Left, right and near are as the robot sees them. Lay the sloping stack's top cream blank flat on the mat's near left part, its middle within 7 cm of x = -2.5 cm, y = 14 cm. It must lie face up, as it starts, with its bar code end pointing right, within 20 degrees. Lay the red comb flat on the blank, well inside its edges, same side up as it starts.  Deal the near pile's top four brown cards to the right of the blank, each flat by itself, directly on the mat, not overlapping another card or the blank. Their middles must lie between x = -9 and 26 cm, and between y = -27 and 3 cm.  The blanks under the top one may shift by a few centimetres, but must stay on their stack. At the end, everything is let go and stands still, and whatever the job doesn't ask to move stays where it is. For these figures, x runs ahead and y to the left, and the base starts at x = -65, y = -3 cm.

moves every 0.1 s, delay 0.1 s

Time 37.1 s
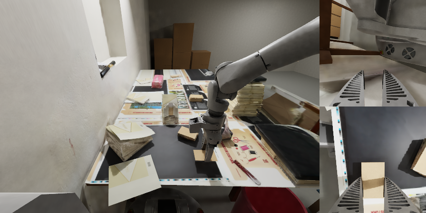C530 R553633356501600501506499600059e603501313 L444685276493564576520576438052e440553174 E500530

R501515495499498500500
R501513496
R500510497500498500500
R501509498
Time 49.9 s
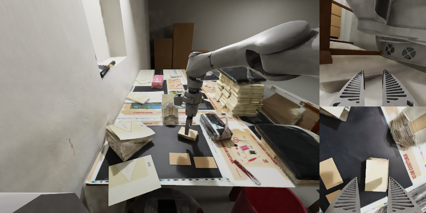C530 R540627397500600501541499591081e572520328 L444685276493564576520576438053e440553174 E500530

R501503505499503500500
R501503504499503500500
R501503504
R501503504500502500500
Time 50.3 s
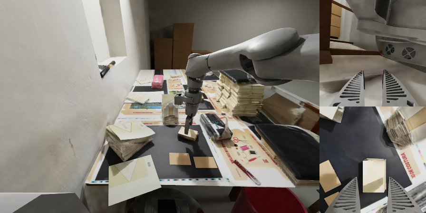C530 R541628399500600500545500589081e569523328 L444685276493564576520576438053e440553174 E500530

R501502504
R501502502
hold
hold
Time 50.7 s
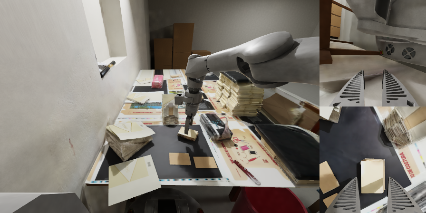C530 R541628400500600500546500589081e568524328 L444685276493564576520576438053e440553174 E500530

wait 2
R500504500
R500508500
R499509501
R499507501
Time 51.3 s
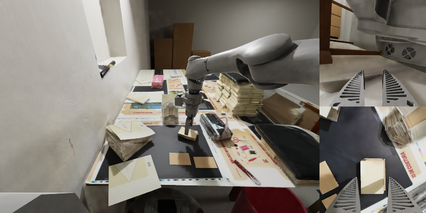C530 R541630400500600500547500589081e568525328 L444685276493564576520576438053e440553174 E500530

R499506500
R499506500500499500500
R499506501
R500506501
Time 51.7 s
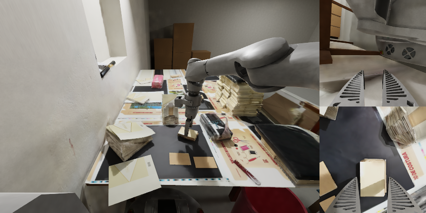C530 R541633400500600500546500589081e567527328 L444685276493564576520576438053e440553174 E500530

R500504500
R500501500500500500495
R500500501500500500495
R500500501500500500495
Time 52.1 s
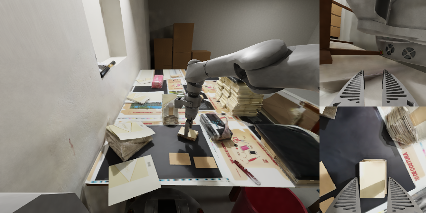C530 R541634400500600500546500589078e567528328 L444685276493564576520576438053e440553174 E500530

R500500500500500500495
R500500499500500500495
R500500500500500500495
R499499501500500500495
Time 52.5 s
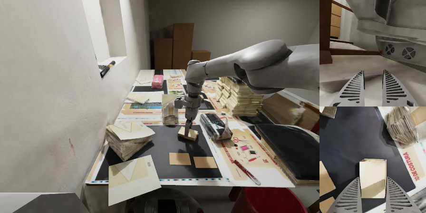C530 R541634400500600500545500589070e567528328 L444685276493564576520576438053e440553174 E500530

R499499501500500500495
R500500500500500500495
R500501500500500500495
R500500500500500500495
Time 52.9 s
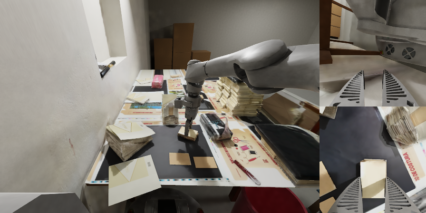C530 R541634400500600500545500589065e567528328 L444685276493564576520576438053e440553174 E500530

R500500500500500500495
R500500500500500500509
hold
hold
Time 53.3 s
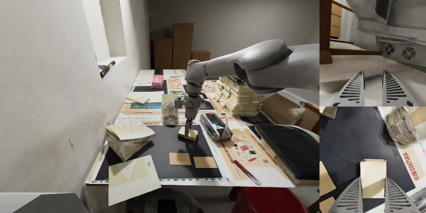C530 R541634400500600500545500589064e568527328 L444685276493564576520576438053e440553174 E500530

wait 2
R505493491500498500500
R510486481500495500500
R516483475500491500500
R518484472500489500500
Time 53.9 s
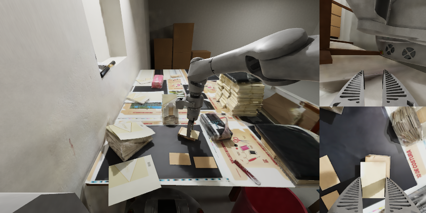C530 R543631395500600500540500592064e575522327 L444685276493564576520576438053e440553174 E500530

R514489479500491500500
R513496480501488501500
R515502476501483501500
R515506471500482501500
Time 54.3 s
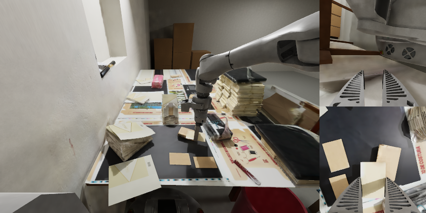C530 R550629385501600500525500597064e589513323 L444685276493564576520576438053e440553174 E500530

R512507475500483501500
R507506483500489501500e519500490
R503510492500494501500e510508495
R501515495500497500500
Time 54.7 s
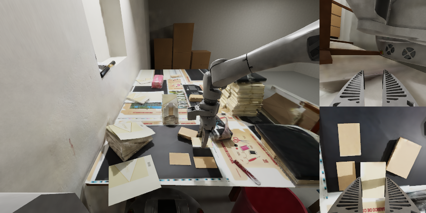C530 R555631376501600501506499600064e599510318 L444685276493564576520576438053e440553174 E500530

R500517495
R499515496499498500500
R500512497
R501510498500498501500
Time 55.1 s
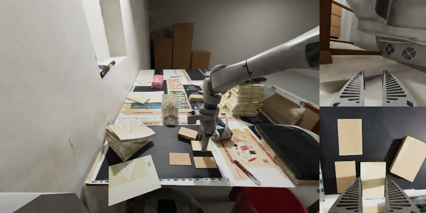C530 R555636375501600500504500600064e600513318 L444685276493564576520576438053e440553174 E500530

R501509498
R500508498
R500508498499498500500
R500508498
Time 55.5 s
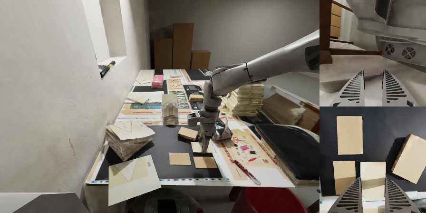C530 R555639375500600501503499600064e600515318 L444685276493564576520576438053e440553174 E500530

R500507498
R500505499500499500514
R500503500500499500508
R500502500
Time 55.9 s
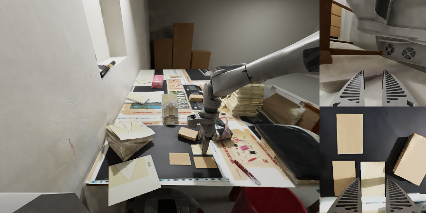C530 R555640374500600500502500600071e600516318 L444685276493564576520576438053e440553174 E500530

R500502499
R500502499
hold
hold
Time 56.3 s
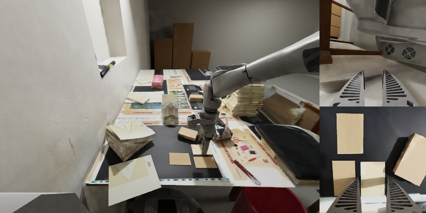C530 R555641374500600500501500600073e600515318 L444685276493564576520576438053e440553174 E500530

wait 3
R500489500
R500478500
R494472513501506500510
R490473524501512499510
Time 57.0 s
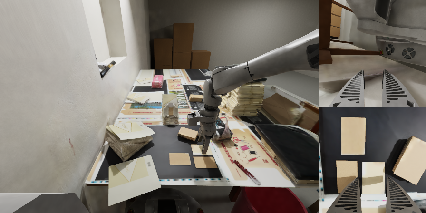C530 R554636374500600500502500600074e599514318 L444685276493564576520576438053e440553174 E500530

R484482532501514499507
R483493532500515500500
R489499519500511500500
R489500517500510499500
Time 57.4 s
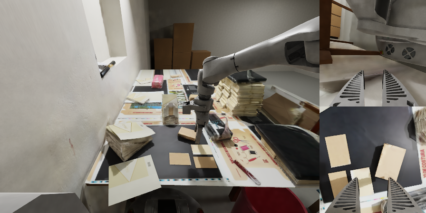C530 R550630385500600501519499598081e591514322 L444685276493564576520576438053e440553174 E500530

R488498520500511500500
R487498520499511500500
R492500510499506500500e483513505
R491500508500505500500e486512504
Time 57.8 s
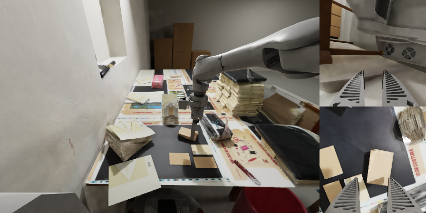C530 R545629393500600501533499594081e581519326 L444685276493564576520576438053e440553174 E500530

R495501508500506500500
R495500510500506500500
R494499508499505500500
R494499506500504500500
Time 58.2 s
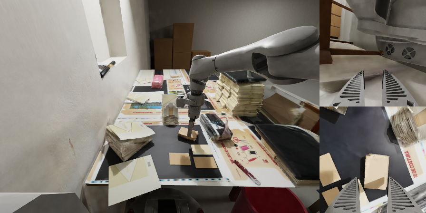C530 R543629397500600501539499592081e576523327 L444685276493564576520576438053e440553174 E500530

R495499505500503500500
R497499505500503500500
R497499505
R497500504500503500500
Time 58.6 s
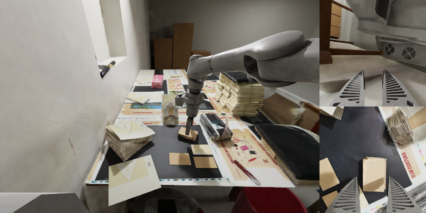C530 R542629399500600501543499590081e571524328 L444685276493564576520576438053e440553174 E500530

R496500504500503500500
R498500502
hold
hold
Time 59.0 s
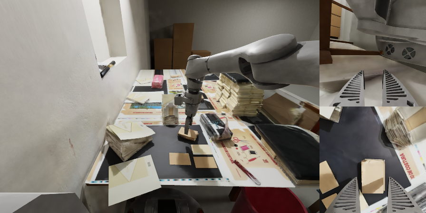C530 R541629401500600501545499589081e569526328 L444685276493564576520576438053e440553174 E500530

hold
R500504500
R500508500
R500509500
R499508501
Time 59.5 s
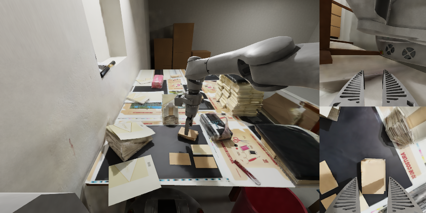C530 R541631400501600500546499589081e568527328 L444685276493564576520576438053e440553174 E500530

R498506502
R498505502
R498505502
R498506502
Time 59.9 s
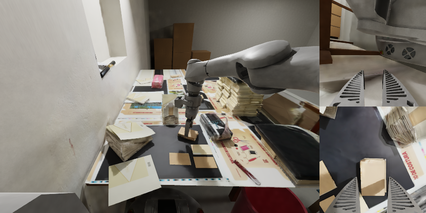C530 R542633400501600500546500589081e568529328 L444685276493564576520576438053e440553174 E500530

R498505502
R498502501500500500495
R498500502500500500495
R498500501500499501495
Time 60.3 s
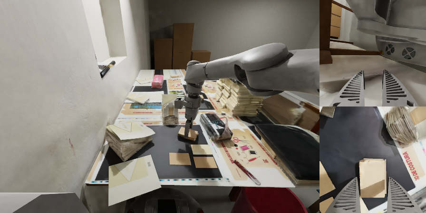C530 R541634400501600500546499589078e567530328 L444685276493564576520576438053e440553174 E500530

R499500501500499501495
R499500501500500500495
R499500500500500500495
R499500500500500500495
